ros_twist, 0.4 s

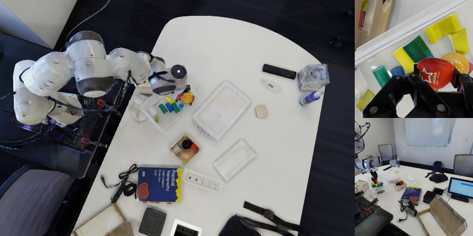R 499 304 77, -1 -1 -100, 84 54 -2, 50. Camera 630 -79 1423, -6 18 -98, 95 33 0

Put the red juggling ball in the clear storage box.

twist: {linear: {x: 0.000, y: -0.001, z: -0.020}, angular: {x: 0.01, y: -0.02, z: -0.01}}
gripper: {position: 0.010}
